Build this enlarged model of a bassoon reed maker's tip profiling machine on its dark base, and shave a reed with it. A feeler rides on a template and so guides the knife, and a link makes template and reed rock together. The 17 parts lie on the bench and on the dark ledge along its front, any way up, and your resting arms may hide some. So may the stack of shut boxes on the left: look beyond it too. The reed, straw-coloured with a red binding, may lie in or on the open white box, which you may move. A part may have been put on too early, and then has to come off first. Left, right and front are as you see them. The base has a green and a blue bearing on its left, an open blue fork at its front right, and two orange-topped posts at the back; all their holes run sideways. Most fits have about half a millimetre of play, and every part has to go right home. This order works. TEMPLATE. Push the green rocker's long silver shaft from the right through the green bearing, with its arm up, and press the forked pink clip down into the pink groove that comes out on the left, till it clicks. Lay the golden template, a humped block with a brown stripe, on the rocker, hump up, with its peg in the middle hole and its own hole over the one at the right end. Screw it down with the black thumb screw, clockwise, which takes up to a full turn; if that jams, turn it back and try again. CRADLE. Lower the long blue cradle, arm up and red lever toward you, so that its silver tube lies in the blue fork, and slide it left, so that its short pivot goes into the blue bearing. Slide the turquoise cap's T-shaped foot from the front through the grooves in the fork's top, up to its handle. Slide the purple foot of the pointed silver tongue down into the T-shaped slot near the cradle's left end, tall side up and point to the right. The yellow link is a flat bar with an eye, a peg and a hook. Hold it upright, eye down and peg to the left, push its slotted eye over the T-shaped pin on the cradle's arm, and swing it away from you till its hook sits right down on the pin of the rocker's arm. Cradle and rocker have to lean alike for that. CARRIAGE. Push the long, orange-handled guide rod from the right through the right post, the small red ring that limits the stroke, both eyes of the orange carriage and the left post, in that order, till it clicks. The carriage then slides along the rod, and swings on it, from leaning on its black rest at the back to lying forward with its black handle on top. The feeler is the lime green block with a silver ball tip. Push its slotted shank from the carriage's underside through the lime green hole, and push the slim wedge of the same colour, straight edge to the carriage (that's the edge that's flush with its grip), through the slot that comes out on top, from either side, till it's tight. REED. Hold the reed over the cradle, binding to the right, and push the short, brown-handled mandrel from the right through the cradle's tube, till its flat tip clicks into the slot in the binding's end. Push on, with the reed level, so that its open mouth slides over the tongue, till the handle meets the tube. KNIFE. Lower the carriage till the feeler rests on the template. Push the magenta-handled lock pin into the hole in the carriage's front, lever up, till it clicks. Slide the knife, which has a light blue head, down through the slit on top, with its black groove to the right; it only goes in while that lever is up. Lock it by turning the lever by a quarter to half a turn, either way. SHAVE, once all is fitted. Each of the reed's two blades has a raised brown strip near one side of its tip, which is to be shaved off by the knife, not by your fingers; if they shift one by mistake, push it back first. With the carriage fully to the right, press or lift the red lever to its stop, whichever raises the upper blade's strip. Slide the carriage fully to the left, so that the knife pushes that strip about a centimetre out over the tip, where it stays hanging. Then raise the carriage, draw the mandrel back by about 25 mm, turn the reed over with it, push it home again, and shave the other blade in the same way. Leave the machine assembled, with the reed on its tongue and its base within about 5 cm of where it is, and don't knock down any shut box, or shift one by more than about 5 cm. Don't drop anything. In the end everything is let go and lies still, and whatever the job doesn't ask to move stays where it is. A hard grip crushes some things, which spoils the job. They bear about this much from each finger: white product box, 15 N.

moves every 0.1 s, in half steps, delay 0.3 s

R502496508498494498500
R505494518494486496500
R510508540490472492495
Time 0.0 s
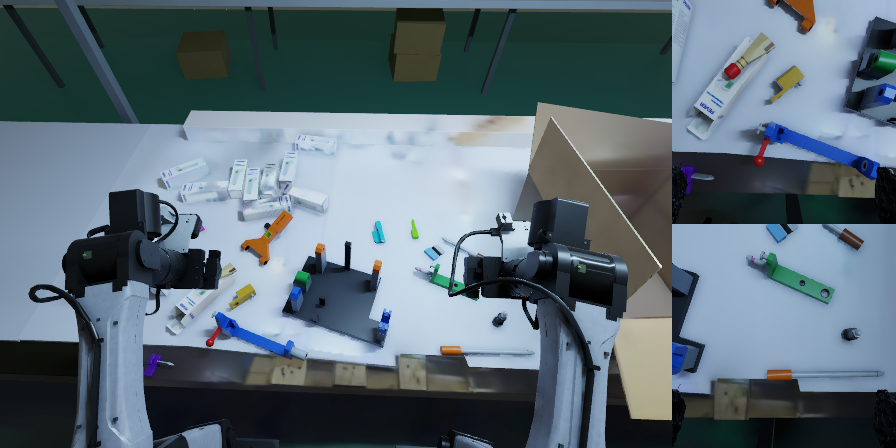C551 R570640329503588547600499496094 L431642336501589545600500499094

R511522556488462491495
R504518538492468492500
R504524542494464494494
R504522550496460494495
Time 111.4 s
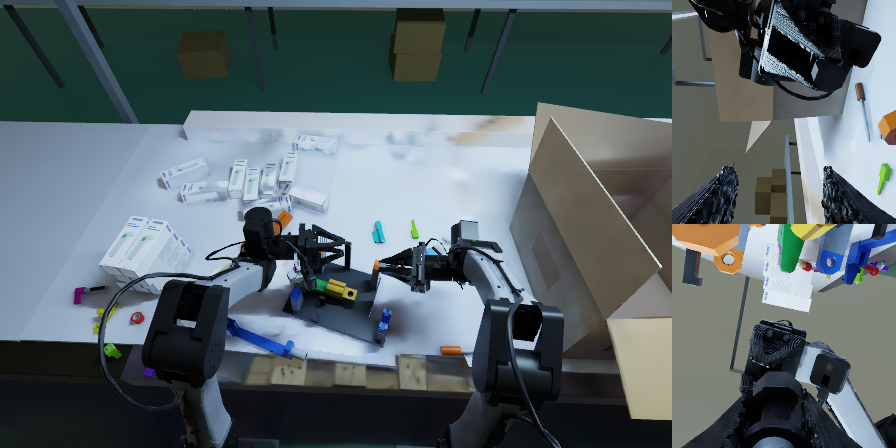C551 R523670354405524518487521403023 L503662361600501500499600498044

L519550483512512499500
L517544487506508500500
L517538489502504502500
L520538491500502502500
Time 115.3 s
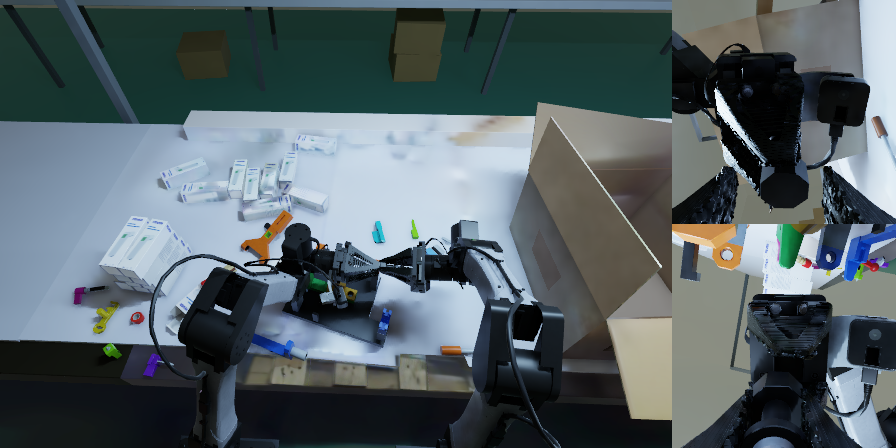C551 R523669354405524518487521403023 L522670352599499485504598519044

L505502512
L503502512
L502502510
L502502508
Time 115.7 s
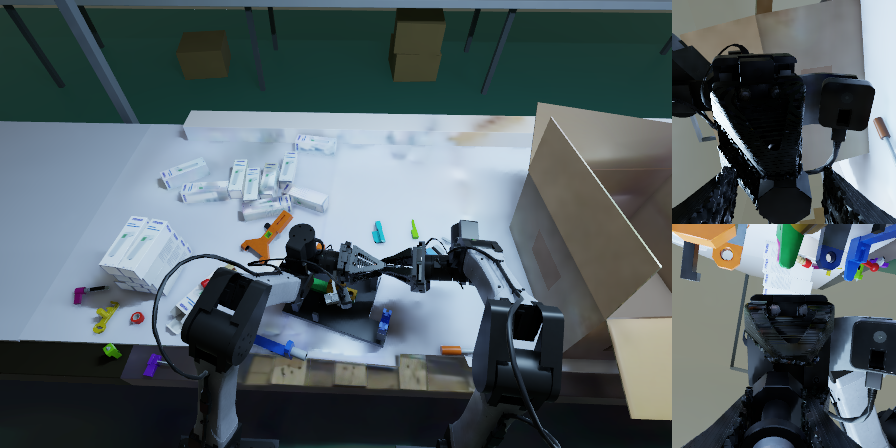C551 R523669354405524518487521403023 L524670352599499485504598519044

L500500504
L500496502
hold
hold
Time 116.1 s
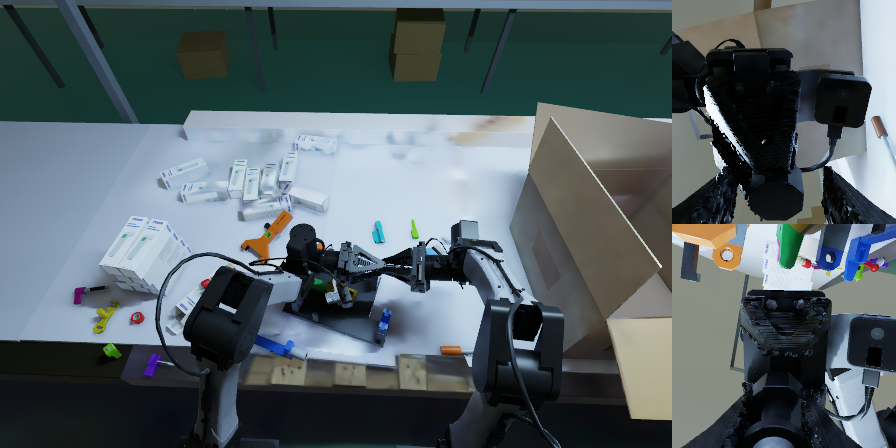C551 R523669354405524518487521403023 L525671353599499486504598518044

hold
L500500500500500500460
L500500500500500500460
L500500500500500500477
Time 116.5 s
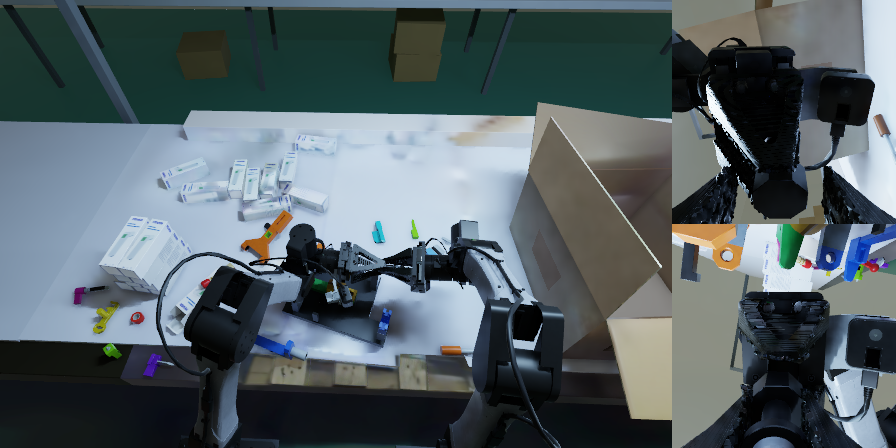C551 R523669354405524518487521403023 L525670353599499486504598519044

L500500500502500500478
L500500500502500500478
L500500500502500500478
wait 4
R500502500500500500514
R500502500500500500511
R500502500500500500509
hold
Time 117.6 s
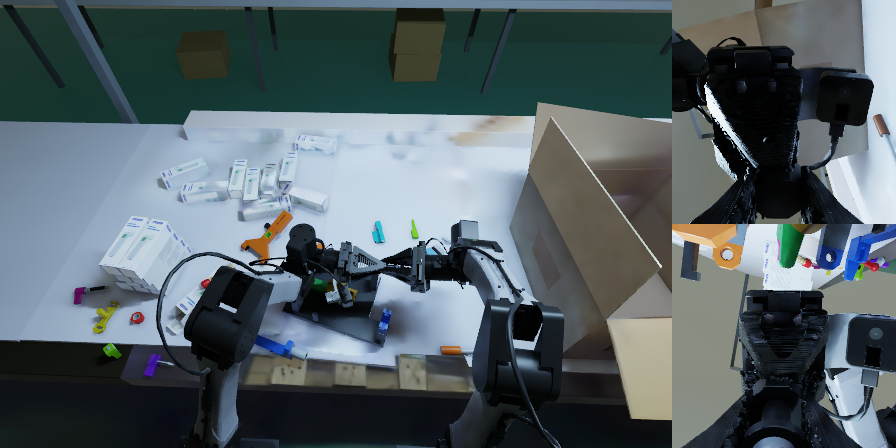C551 R523669354405524518487521403023 L525671353599499486504598519023

hold
hold
R504500498
R508498498
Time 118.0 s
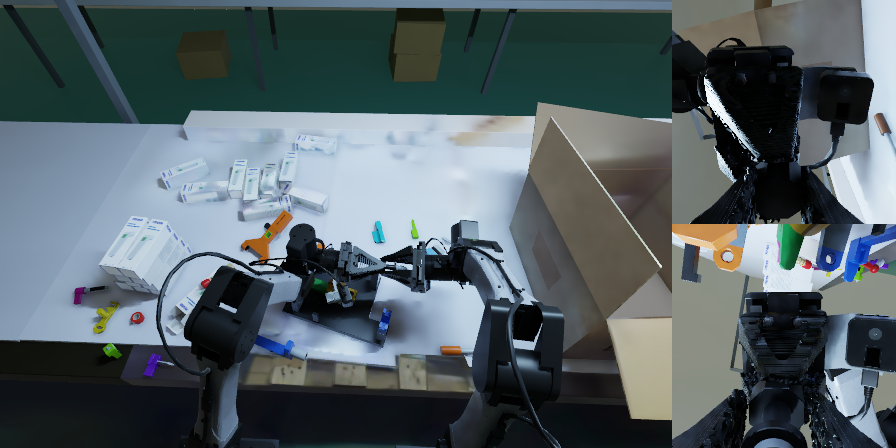C551 R523669354405524518487521403034 L525671353599499486504598520023

R512498497
R516496497
R516492499
R520492499
R526490497
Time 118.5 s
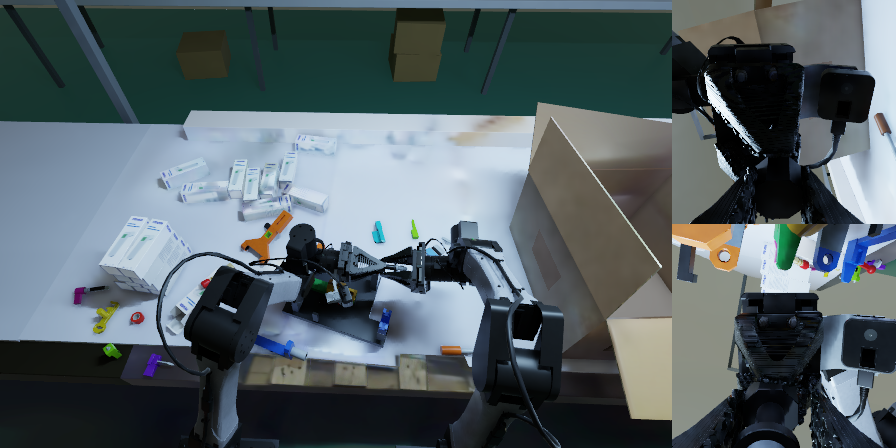C551 R523670353405524517488521403034 L525671353599499486504598520023

R530490495
R532490492
R530490491
R525490489
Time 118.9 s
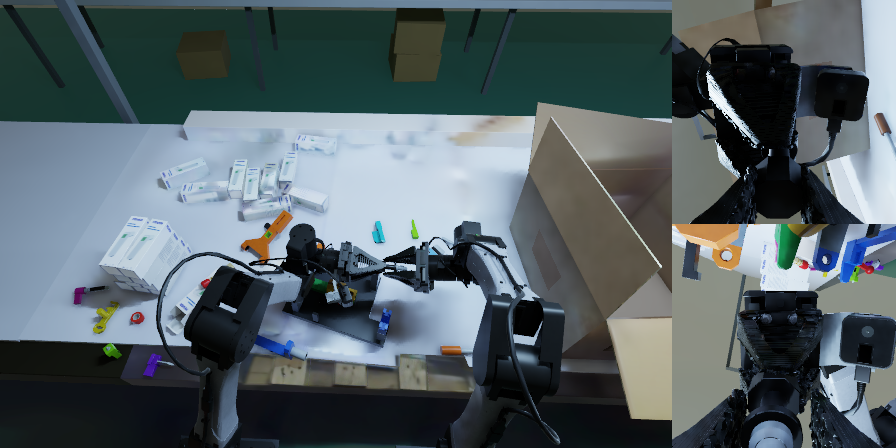C551 R525669353405524517488522403034 L525671353599499486504598520023

R523490489
R522490491
R524492491
R522492491494500500500
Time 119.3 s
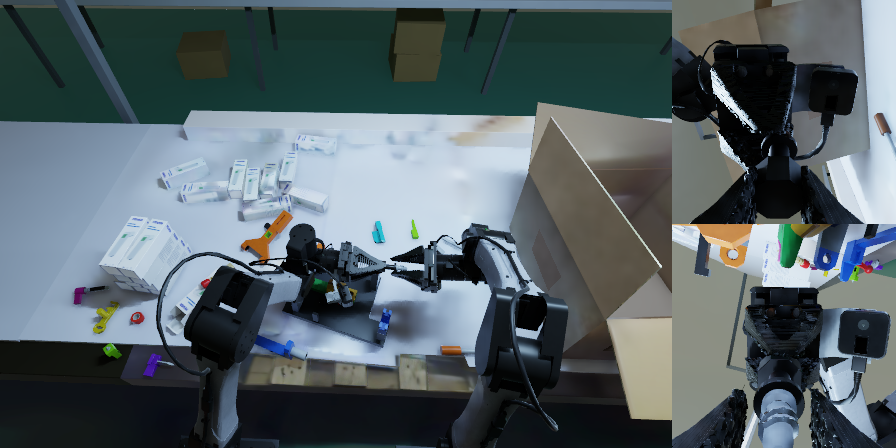C551 R529668353404524517488523403034 L525671353599499486504598520023

R516494491494500500500
R510496492494500500500
R508496494492502502500
R508498496492502502500
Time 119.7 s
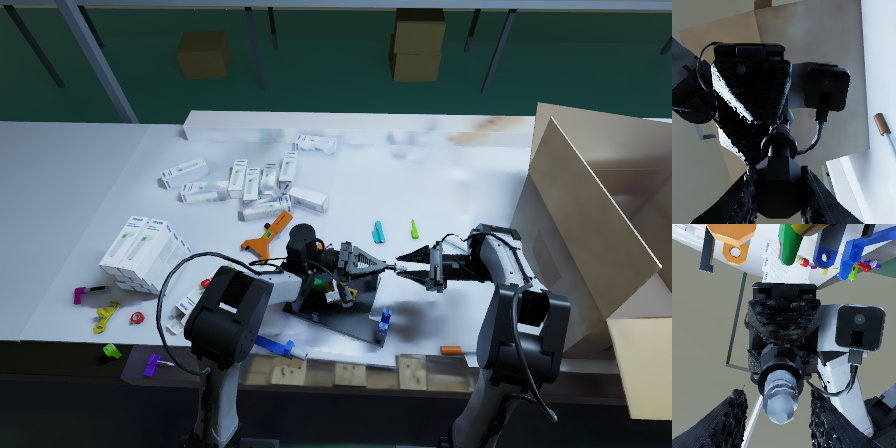C551 R532667352404524517488523403034 L525671353599499486504598520023

R508498498494502502500
R508498498494502502500
R506498500
R502496500
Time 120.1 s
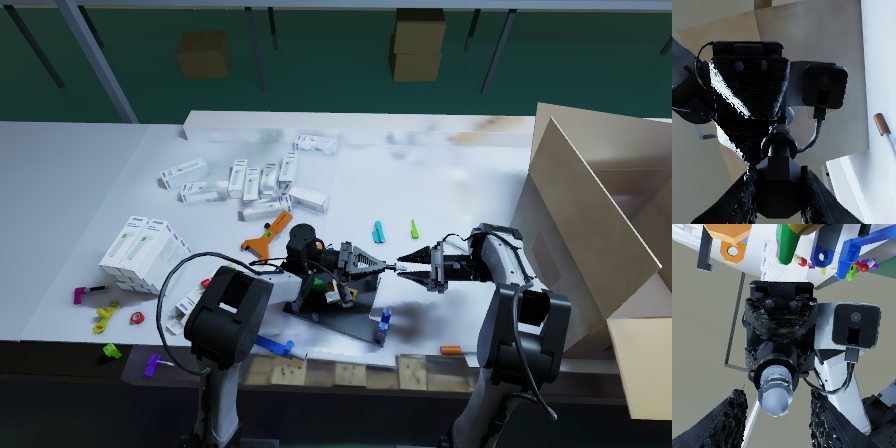C551 R532667352404524517489523403034 L525671353599499486504598520023

R500498500
hold
hold
hold
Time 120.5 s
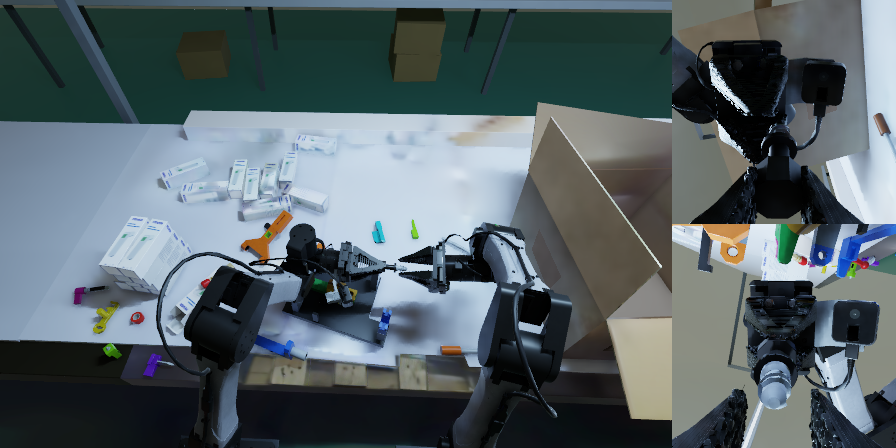C551 R533667351404524517488521403034 L525671353599499486504598520023

R506488498504500498500
R512476493510500496500
R511468489516498491500 L502482504494500500490
R505466486521496489500 L504464508488498501490
R497458480529494487500 L509458518474494503490
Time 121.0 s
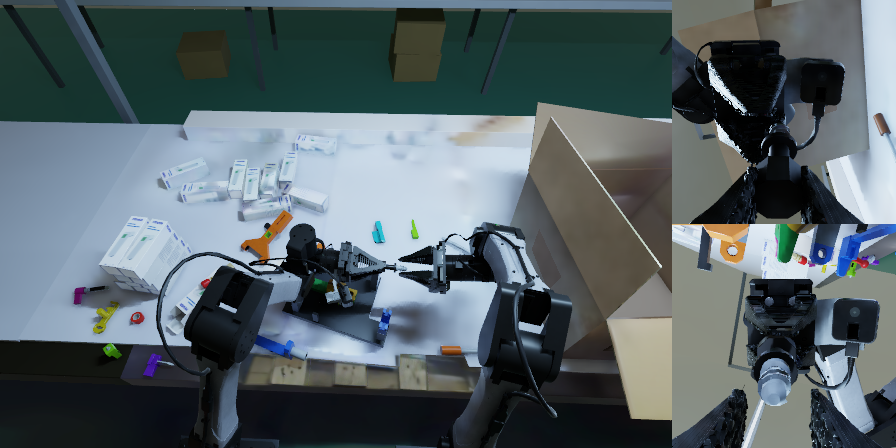C551 R533666352404524517488521403034 L525671353599499486504598520023

R493446474537494484500 L511458523462492506490
R491430470547494480500 L513460525454490508490
R488424467553494477500 L513460525450488508490
R486432467557494475500 L513462523448486509490
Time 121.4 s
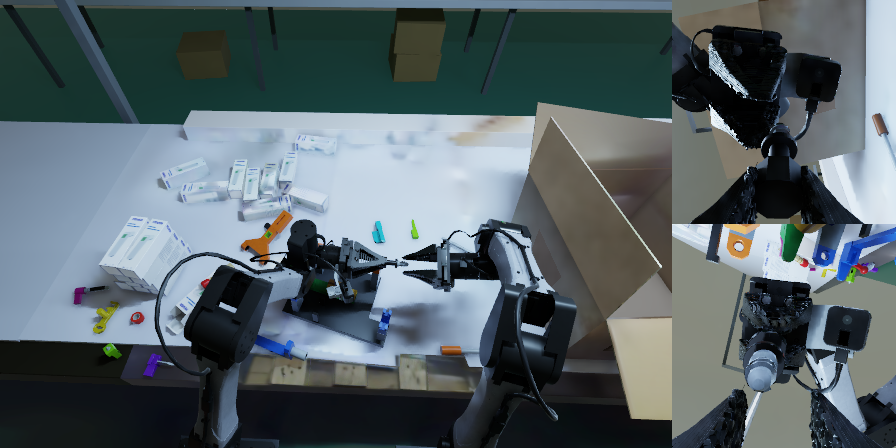C551 R535664351405526518490528405034 L526669356599499488502599511023

R486440469559494475500 L513462521446486509490
R489458471557492473500 L511458521446486509490
R491468474557492471500 L511454519448486507490
R491482476557492469500 L509454520448486507490
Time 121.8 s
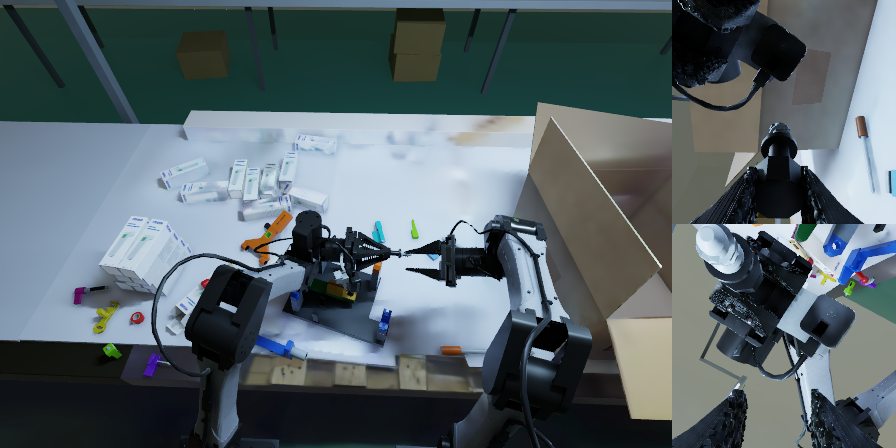C551 R534653347407530522495549413034 L528667361600502494497599486023

R491490476556490467500 L509454516450484504490
R491496480558490465500 L507456516450484504490
R493500484560488463500 L507456514450484504490
R495508488560488461500 L505454514450484504490
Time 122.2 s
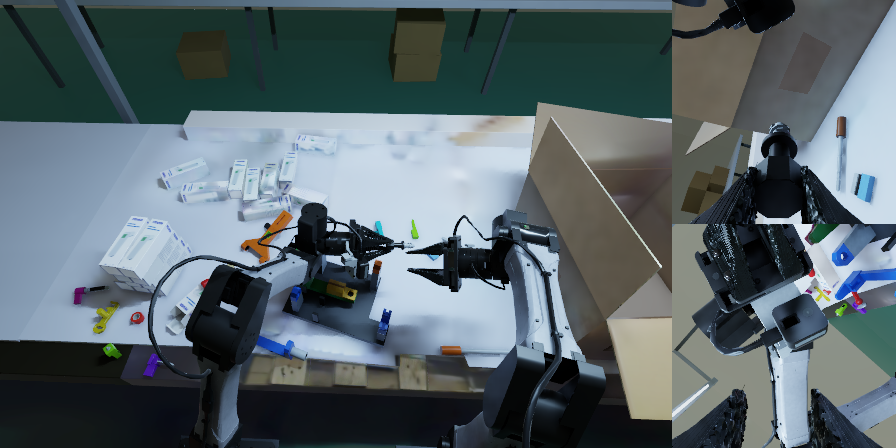C551 R533648343410535527504567426034 L530665365600506500494591459023

R498512492560488461500 L505452512450484502490
R500518496560490459500 L504454508450484502490
R504522498560490457500 L502452506452484500490
R506522504560490455500 L502450504452482500490
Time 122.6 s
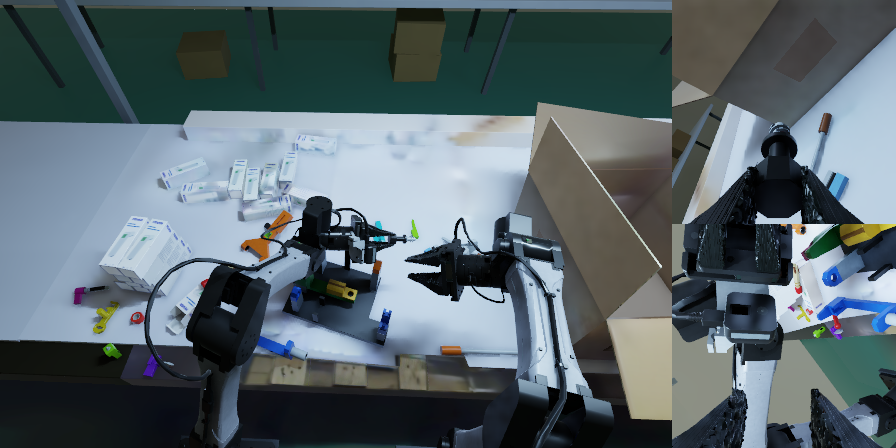C551 R533648339415542531518579442034 L532664369599512507496576435023

R508524508562488453500 L500448502454482500490
R511526511560488453500 L500446502454482500490
R515530513560488453500 L500446502456482498490
R517530515560488451500 L498448500456480498490
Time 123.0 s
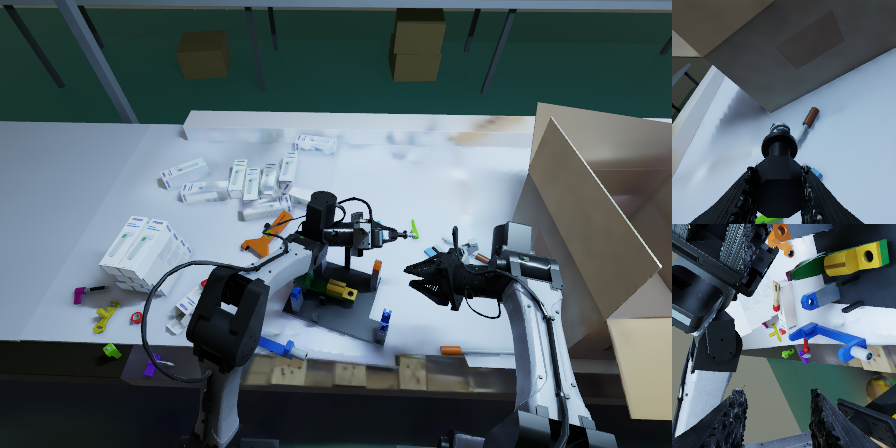C551 R534653337421549537534585459034 L533664372598518513501554416023

R517530515560488449500 L498450496456480498490
R519526519560488449500 L498448494456480498490
R521524521559488447500 L496444494458480498490
R525524523559488447500 L494442494458478496490
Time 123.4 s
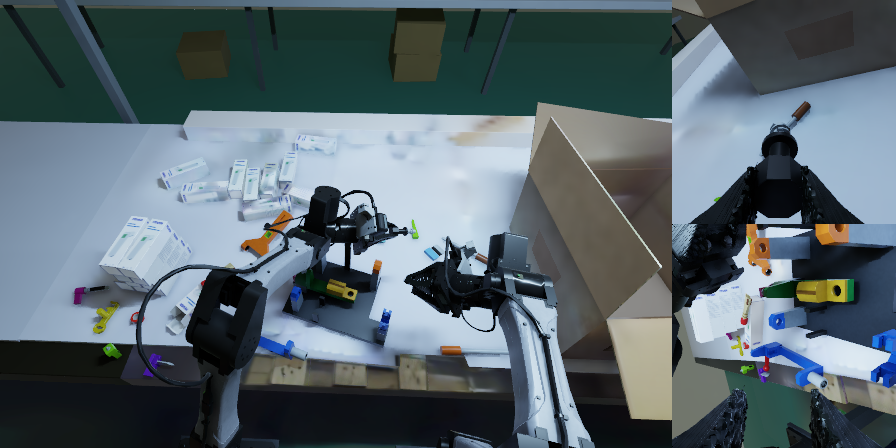C551 R536660336429557542552582476034 L533663374595525517509530405023

R525522523559488447500 L494442492458478496490
R525518525559490447500 L494444490458476496490
R527514527559490445500 L493444488460476496490
R527510529559490445500 L491444486460476496490
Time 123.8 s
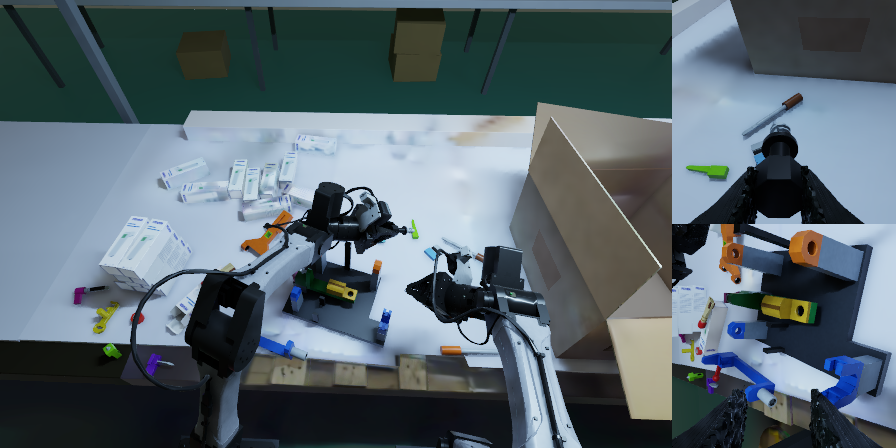C551 R538667336439563548569572493034 L533662375592532521521505402023

R529506529557490447500 L489442487462474496490
R523496529548494460500 L491442488476482493490
R519488529544494464500 L491444486476482493490
R517486529542496466500 L491444486474480493490
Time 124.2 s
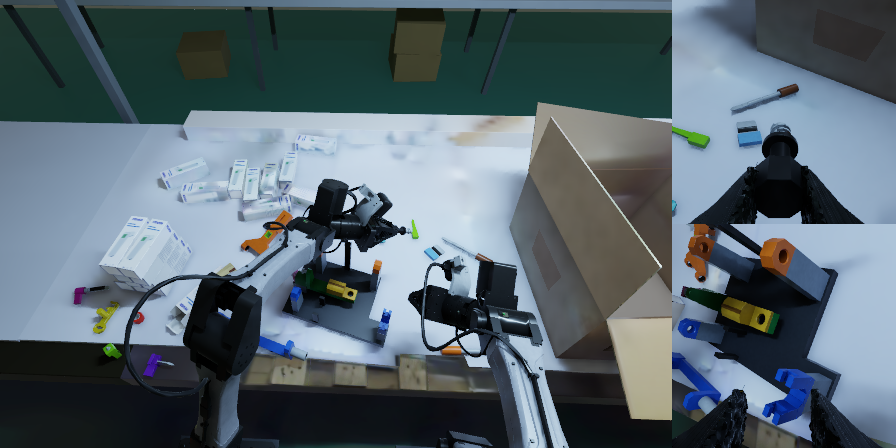C551 R541674335449566555582556508034 L533662375588540524534481408023

R513484525539496474500 L491442484470476493490
R509480524533498480500 L491438482468472494490
R507474524529498487500 L489438481466472494490
R505472522527500489500 L487438481466470494490
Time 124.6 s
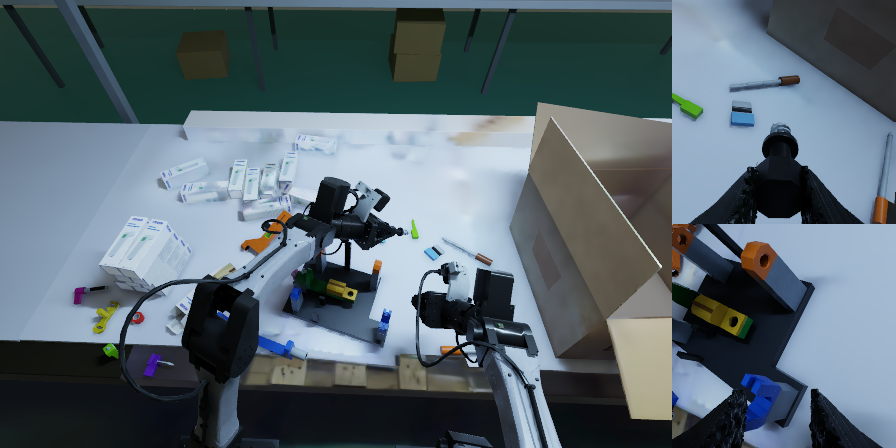C551 R544677336457567560589543516034 L532662375585547526545464418023

R503474520526500491500 L483444481466468494490
R503474520524500491500 L481448479466468496490
R503476520522500493500 L487450483480478495490
R503478520518500493500 L493446486494488492490
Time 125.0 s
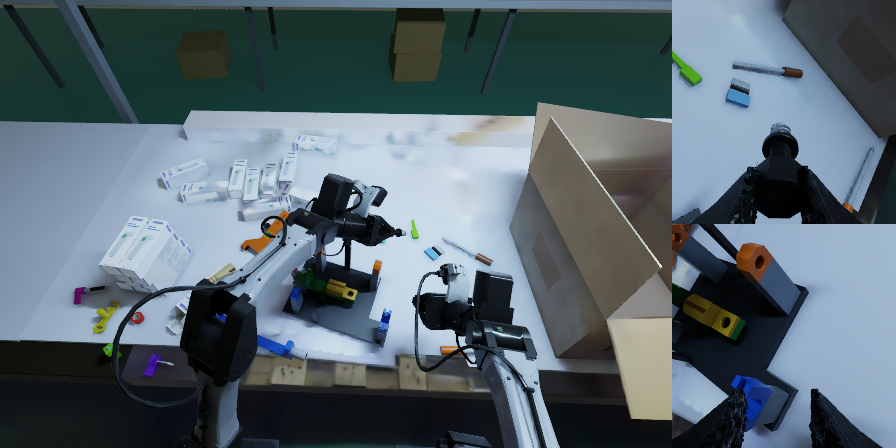C551 R545677336459567562590539518034 L530660373580554528557448436023

R503484518514500495500 L496448490504494492490
R503486514510500498500 L500446492510498492490
R502492508506500500500 L500444492512502491490
R500496504 L502444492514502491490
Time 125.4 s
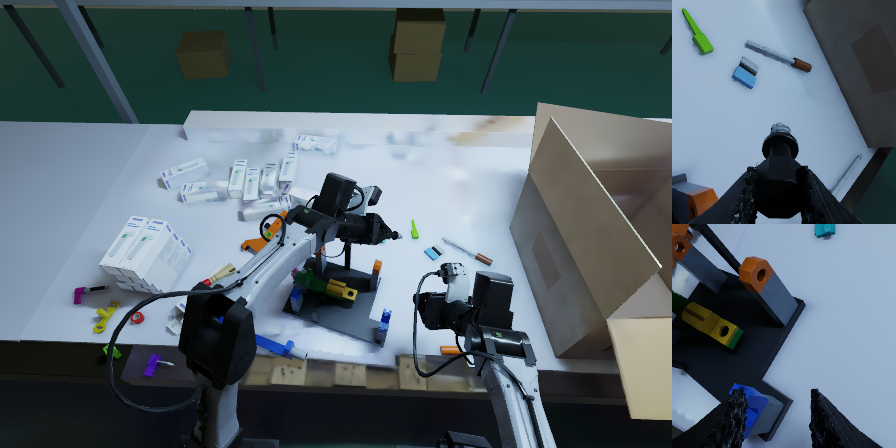C551 R545675338460564566591535521034 L529661372575559528565440453023

L502448492514504493490
L504464496510504494490
L504486500506502496490
L504500504
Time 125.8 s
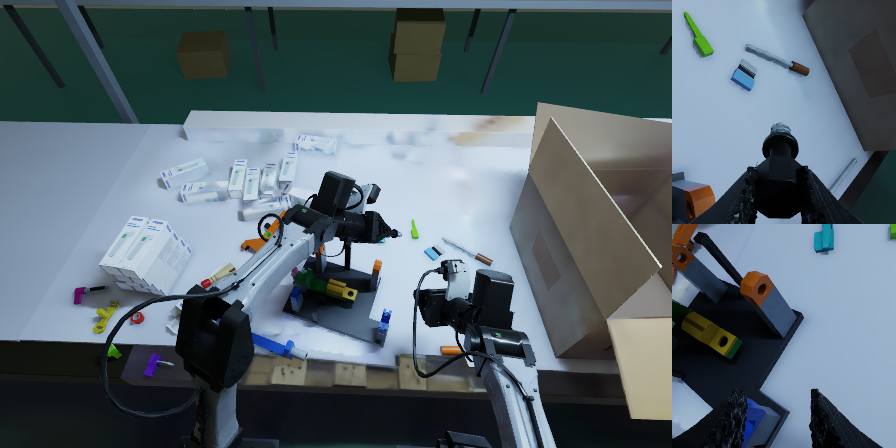C551 R545674339461561569592533522034 L528657371576558530565440453023

L504502504
L504502504
L504504502
L502506500
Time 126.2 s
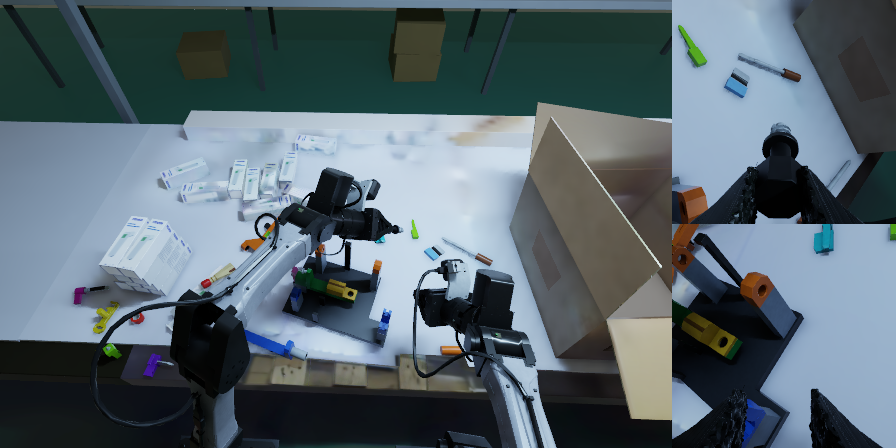C551 R545673339461561569592533523034 L528653371577556531564440451023

L502508500
L502510498
L502510498
L500512498
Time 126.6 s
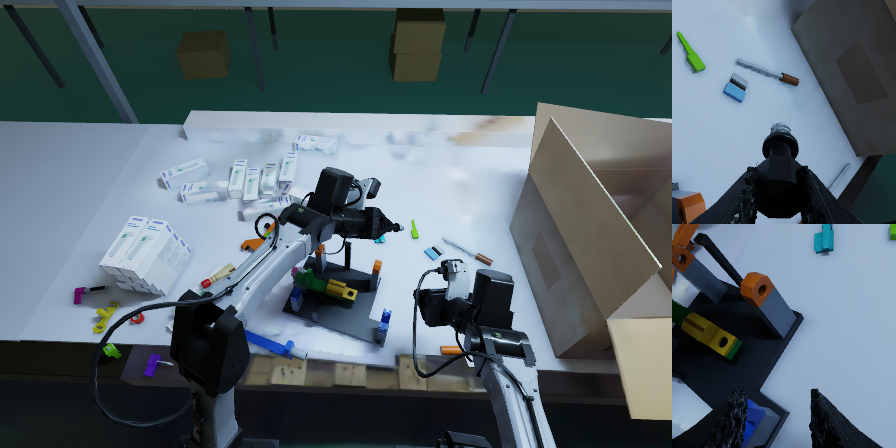C551 R545673339461561569592533523034 L528652371577555532563440450023

L500512498
L494512494484492503490
L490512490472480503490
L485512485460470504490
L479510483454464506490
L473502485454458508490
L469496487454454508490
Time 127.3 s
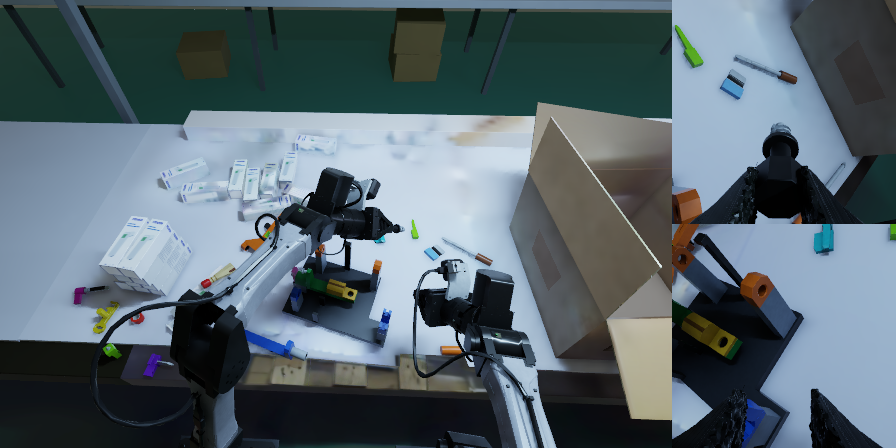C551 R545673339461561569592533523034 L528653370577556531564437455023

L465500486454452508490
L463506484454450510490
L461508482455450512490
L459504482457448512490
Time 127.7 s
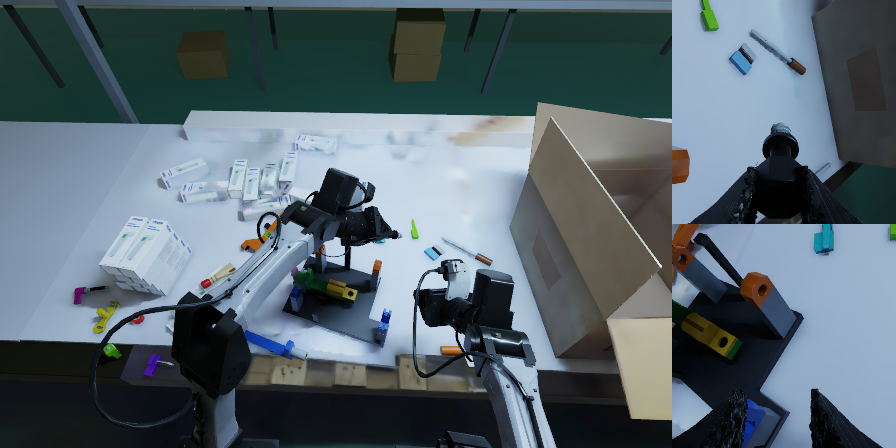C551 R545673339461561569592533523034 L527654368572563530569431479023

L459506482459448514490
L457516480457448516490
L455522478457446516490
L455528480457446518490
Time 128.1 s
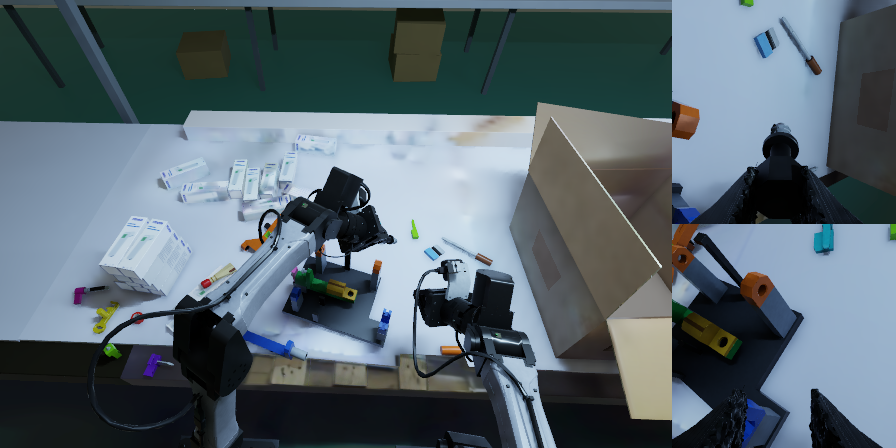C551 R545674339461561569592533522034 L524655365564571529572431507023

L455540480457446522490
L455542482459446524490
L455558484457446526490
L453572484455446530490
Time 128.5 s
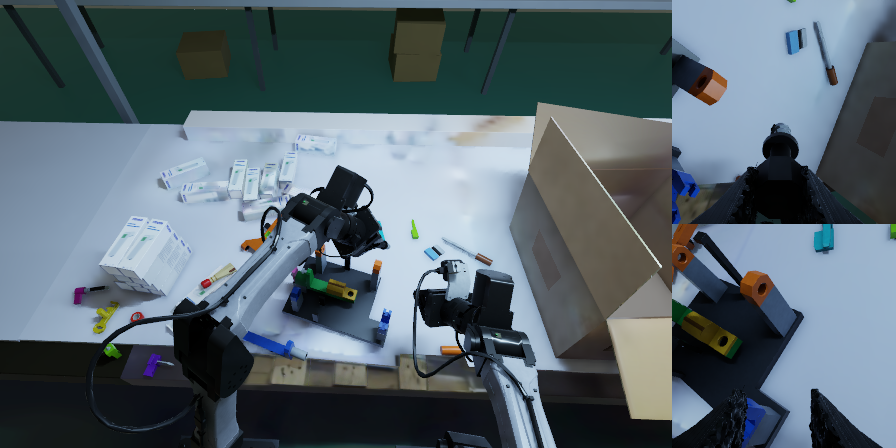C551 R545674339461562568592533522034 L521655362556578529570437534023

L453582486456446534490
L453586486458446536490
L453588482460448538490
L449588480460448540490
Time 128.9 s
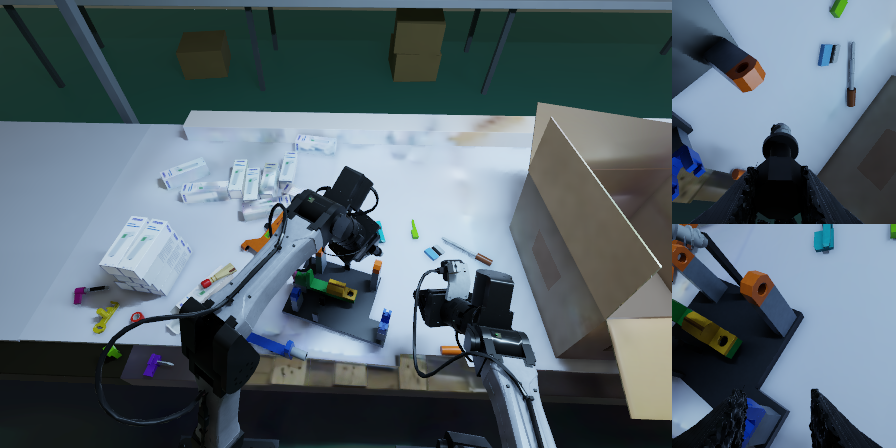C551 R545674339461562568592533522034 L518659360545586526564449558023

L445586481462450542490
L443582479464450544490
L449562478472462539490
L449554476476466537490
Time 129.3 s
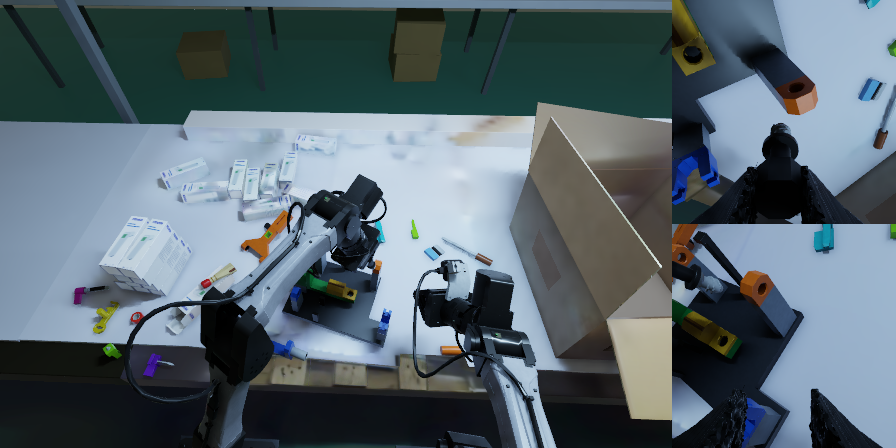C551 R545674339461562568592533522034 L516669359531593518554467578023

L449548476478470537490
L451542478482474533490
L455544482483478531490
L455544480485482531490
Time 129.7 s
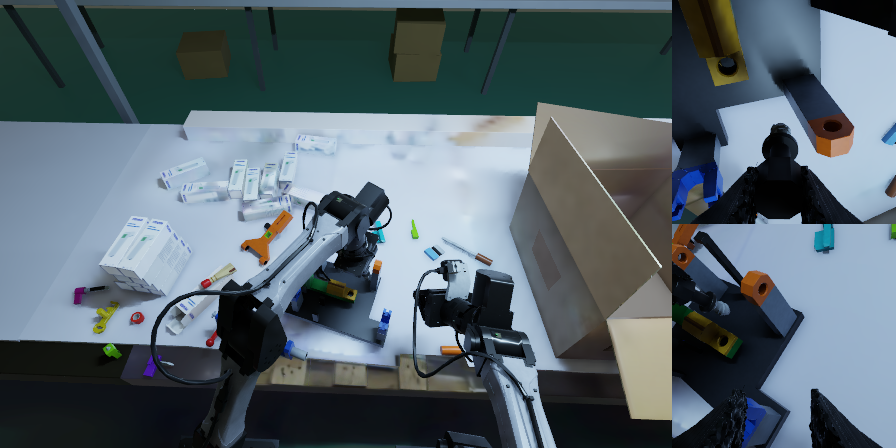C551 R545674339461562568592533522034 L513677358519597512543481588023

L457548480485484531490
L457548478485488529490
L457550478483490529490
L459552480485492527490
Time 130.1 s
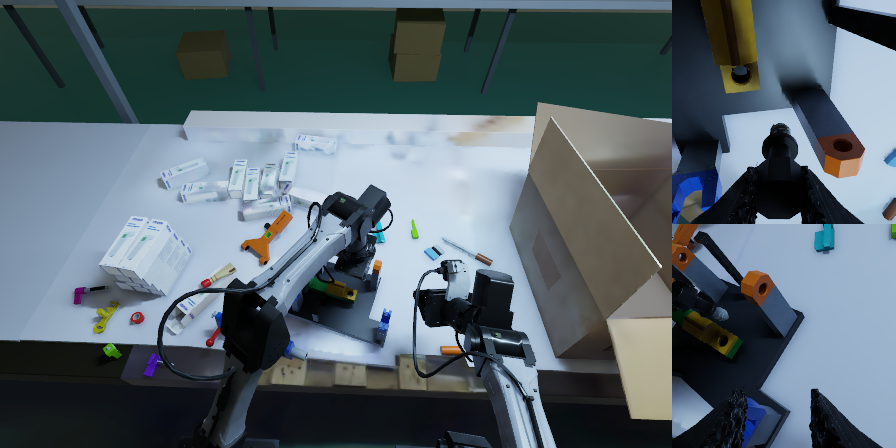C551 R545674339461562568592533522034 L512679358515598511537484592023

L461544484487494525490
L463544484487494525490
L465536488491494522490
L465536490491494522490
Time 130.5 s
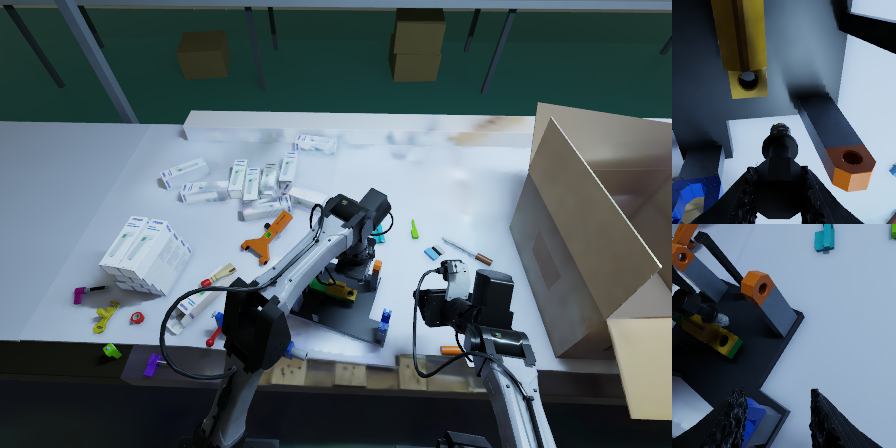C551 R545674339461562568592533522034 L511681357512599509535487593023

L465538490491494522490
L467534490491494522490
L467534490491494522490
L467536488491494522490
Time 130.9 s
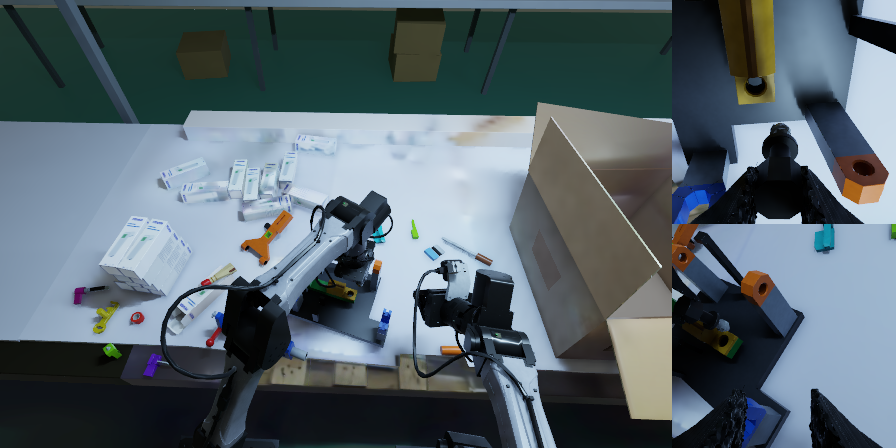C551 R545674339461562568592533522034 L511683356512599508535488593023

L467536488491494522490
L467538488491494520490
L467534490491494520490
L467530490491494520490
L467526490493494520490
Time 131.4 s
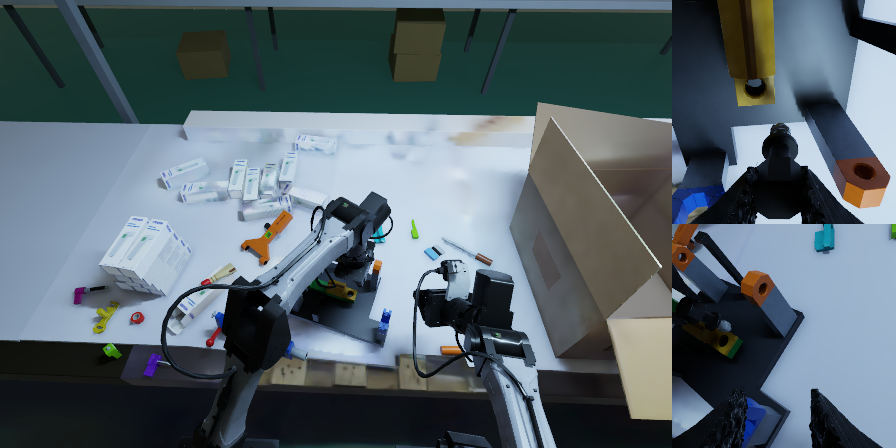C551 R545674339461562568592533522034 L511683356511599508535489593023

L467526490493494520490
L469526487491496518490
L473524485491498516490
L479516485491498512490
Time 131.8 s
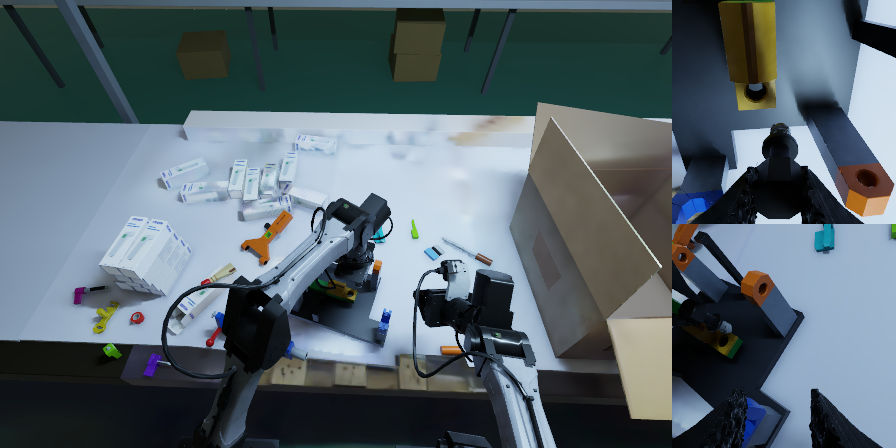C551 R545674339461562568592533522034 L510684357510599508534489593023

L485508489494500508490
L492500492
L498498496
hold
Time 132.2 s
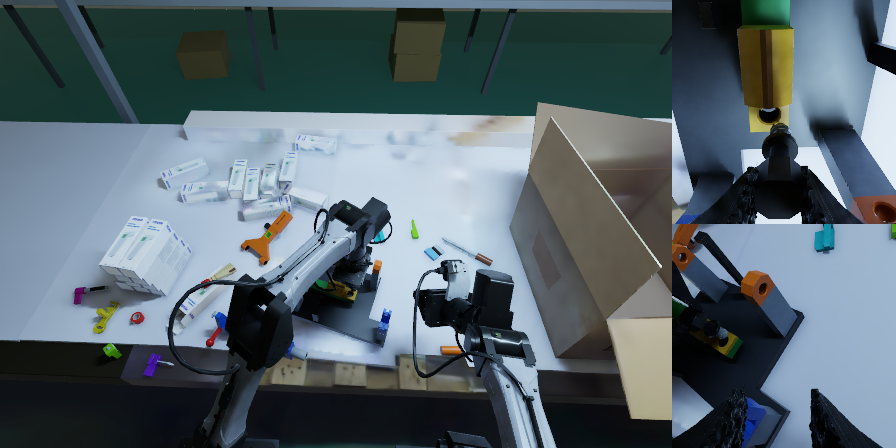C551 R545674339461562568592533522034 L507688356503600505534494594023

hold
hold
L502496500
L502496500
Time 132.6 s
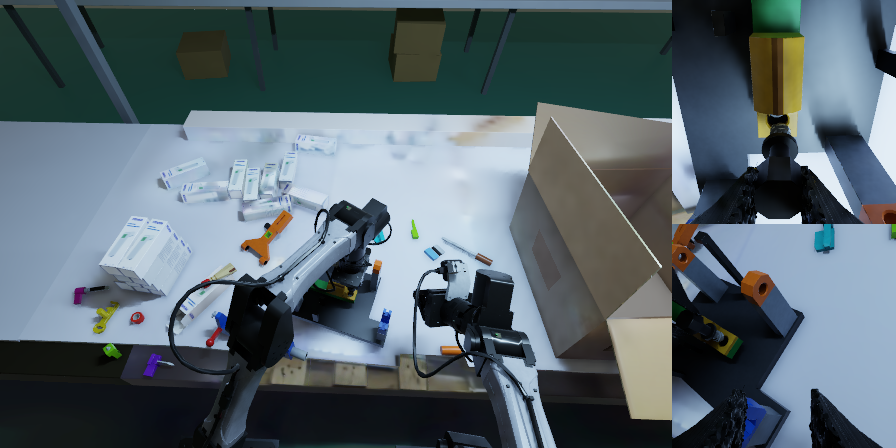C551 R545674339461562568592533522034 L507688355501600504534495594023

L502496500
L502496500
hold
L502496500
L502498500
L500500500
L500502500500500502490
hold
L500502502
L500504502500498502490
L498504504
L498506504500498504490
L498506504
L498506504
L500506504
L500506504
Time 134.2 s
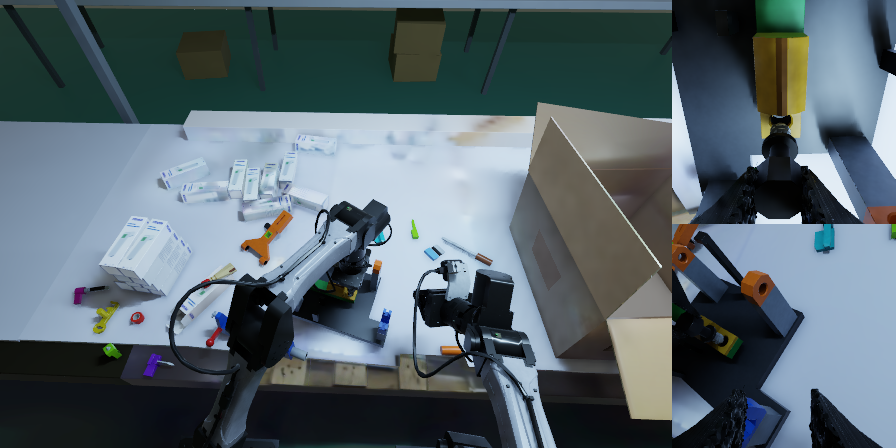C551 R545674339461562568592533522034 L506688355501600504534496594023

L500504504
L500502504
L502498504
L502494504
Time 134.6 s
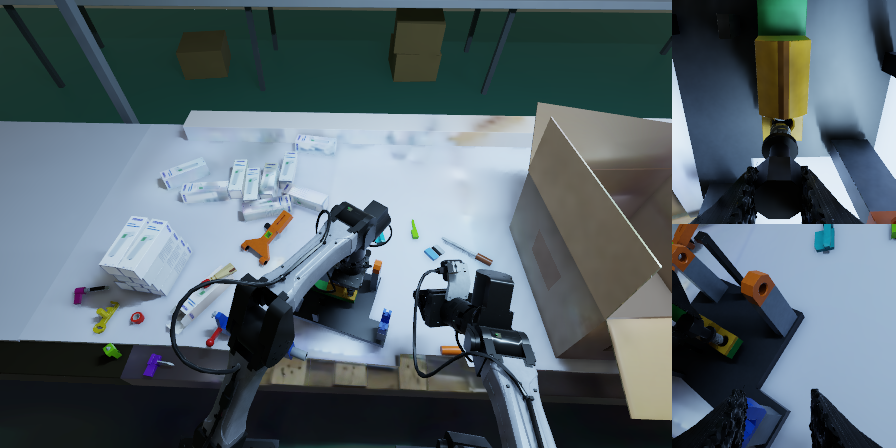C551 R545674339461562568592533522034 L506689354499600504534497594023

L502496502
hold
hold
hold
